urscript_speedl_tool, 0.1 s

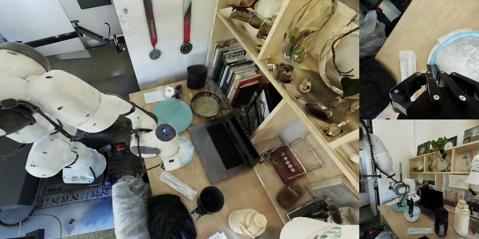R -41 866 253, 1 100 -1, 53 0 85, 12. Camera 954, 0 86 50, 100 0 0

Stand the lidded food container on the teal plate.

speedl(in_tool([0.017, 0.007, -0.150, 0.02, 0.04, 0.00]), a=5)
rq_move(255)
